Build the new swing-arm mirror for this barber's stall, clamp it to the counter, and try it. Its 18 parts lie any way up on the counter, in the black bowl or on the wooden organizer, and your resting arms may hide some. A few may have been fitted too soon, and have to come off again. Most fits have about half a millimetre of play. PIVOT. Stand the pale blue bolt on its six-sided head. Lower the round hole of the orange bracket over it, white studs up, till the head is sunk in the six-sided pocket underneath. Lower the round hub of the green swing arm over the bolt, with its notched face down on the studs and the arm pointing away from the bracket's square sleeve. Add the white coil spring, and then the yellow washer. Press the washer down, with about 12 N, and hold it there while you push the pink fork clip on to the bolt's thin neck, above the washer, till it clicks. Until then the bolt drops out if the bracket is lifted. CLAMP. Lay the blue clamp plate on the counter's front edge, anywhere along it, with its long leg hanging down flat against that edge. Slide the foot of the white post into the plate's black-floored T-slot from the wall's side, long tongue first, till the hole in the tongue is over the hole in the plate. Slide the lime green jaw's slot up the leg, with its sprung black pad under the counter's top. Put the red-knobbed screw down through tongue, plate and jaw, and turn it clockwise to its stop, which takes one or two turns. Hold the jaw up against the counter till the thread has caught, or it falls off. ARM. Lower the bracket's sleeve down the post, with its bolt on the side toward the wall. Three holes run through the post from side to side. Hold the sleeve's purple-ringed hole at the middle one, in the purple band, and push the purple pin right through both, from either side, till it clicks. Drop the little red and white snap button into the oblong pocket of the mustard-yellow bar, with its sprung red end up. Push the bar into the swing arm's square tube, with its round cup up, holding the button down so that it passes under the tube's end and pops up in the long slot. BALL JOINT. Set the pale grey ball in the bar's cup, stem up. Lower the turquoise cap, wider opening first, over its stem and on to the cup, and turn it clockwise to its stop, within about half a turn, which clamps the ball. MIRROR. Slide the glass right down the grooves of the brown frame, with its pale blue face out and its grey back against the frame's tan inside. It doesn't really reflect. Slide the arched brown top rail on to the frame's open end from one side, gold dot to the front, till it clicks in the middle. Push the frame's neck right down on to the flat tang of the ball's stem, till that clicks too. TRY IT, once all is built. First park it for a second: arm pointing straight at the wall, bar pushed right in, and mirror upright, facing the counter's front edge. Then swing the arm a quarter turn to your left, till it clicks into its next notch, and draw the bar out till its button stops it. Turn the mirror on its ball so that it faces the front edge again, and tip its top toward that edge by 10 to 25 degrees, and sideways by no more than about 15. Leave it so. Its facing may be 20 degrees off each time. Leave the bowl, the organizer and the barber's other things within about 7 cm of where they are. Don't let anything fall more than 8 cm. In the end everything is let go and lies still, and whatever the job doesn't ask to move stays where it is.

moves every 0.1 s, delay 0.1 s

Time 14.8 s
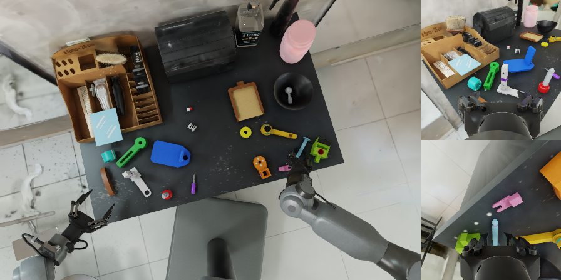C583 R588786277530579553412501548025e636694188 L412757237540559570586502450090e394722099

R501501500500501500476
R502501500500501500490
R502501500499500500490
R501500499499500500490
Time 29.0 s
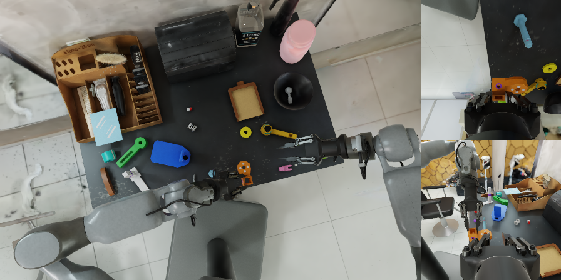C583 R553730270415553495493498600030e635680185 L529754247569572508486502599030e394690206

L439484490501513499490
L438490492501513499490
L458502496501508500490
L479509503501503499490
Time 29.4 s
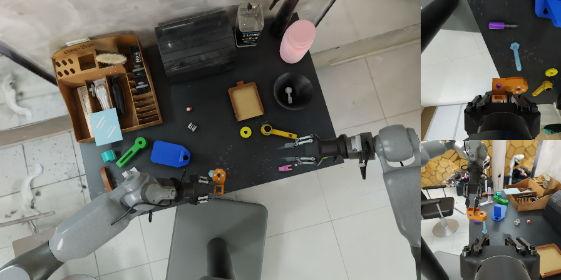C583 R553730270415553495493498600030e635680185 L506751243570572496504501600030e383691190

L493507500
L496502502
L499498502
L499498502
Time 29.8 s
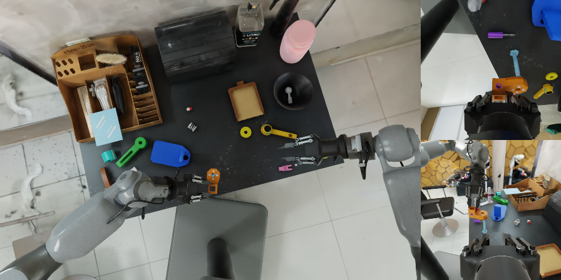C583 R553730270415553495493498600030e635680185 L505753242570571495506501600030e382693188

L499498502
L499498502
L499498502
L500498502
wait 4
L499501501500501501490
L499503501500502501490
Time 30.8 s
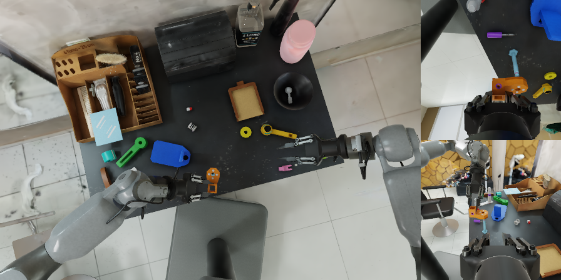C583 R553730270415553495493498600030e635680185 L504753242570571495506501600030e382693188

L498504502500502500490
L498506502500502500490
L498506501
L499505500
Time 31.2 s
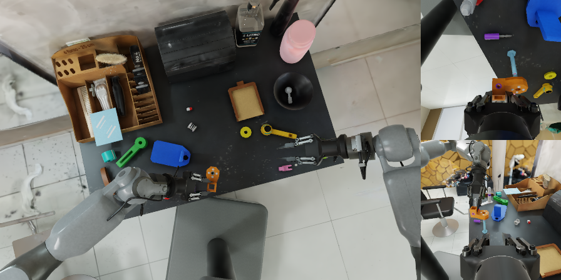C583 R553730270415553495493498600030e635680185 L504754243570571494509500600030e382693189

L499505499
L499506499
L500506499
L500506499
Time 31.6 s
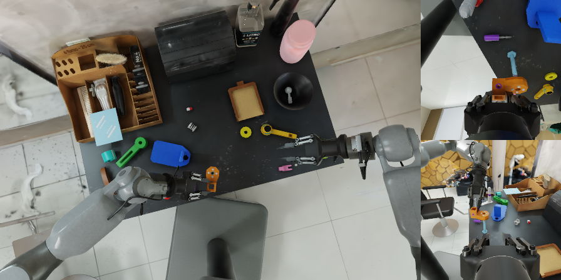C583 R553730270415553495493498600030e635680185 L504755243570571493509500600030e382693189

L500506499
L500506499
L500506499
L500506499
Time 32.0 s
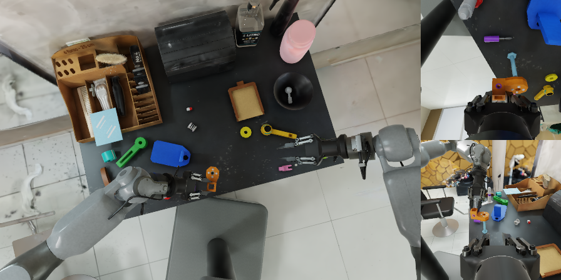C583 R553730270415553495493498600030e635680185 L504756243570571493509500600030e382693189

L500507499
L500507499
L499507499
L499507499
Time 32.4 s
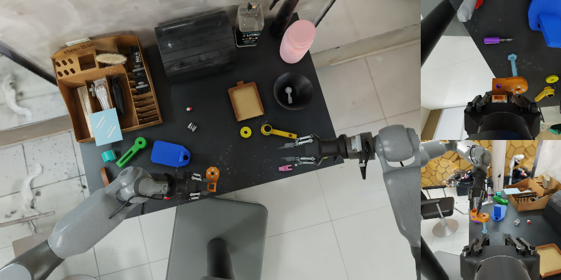C583 R553730270415553495493498600030e635680185 L504758243570571493509500600030e382693189

L500507500
L500506500
L500504499
L500502499
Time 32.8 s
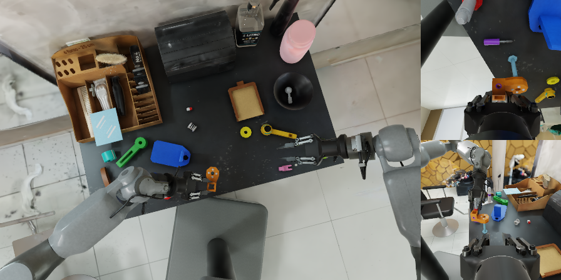C583 R553730270415553495493498600030e635680185 L504759243570571493509500600030e383693190

L500502499
L500502499
L500502499
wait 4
L500507500
L500513500
L499522499
L499527500
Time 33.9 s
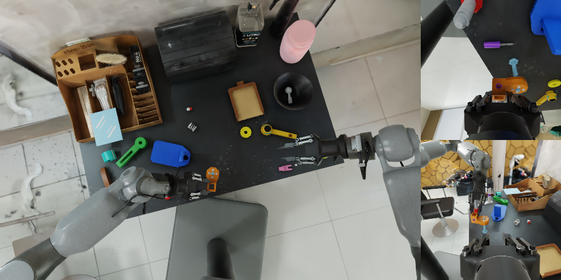C583 R553730270415553495493498600030e635680185 L504765243570571493509500600030e383694191

L499527500
L500524500
L500520501
L499517500
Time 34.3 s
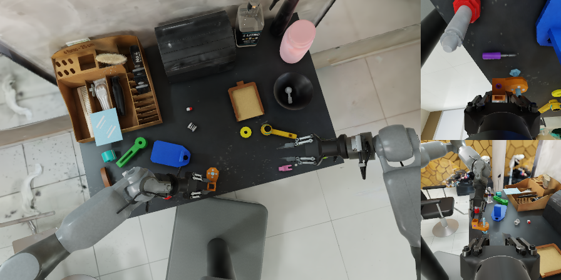C583 R553730270415553495493498600030e635680185 L504775243570571493509501600030e384695193

L499511501
L499506501
L500502501
hold
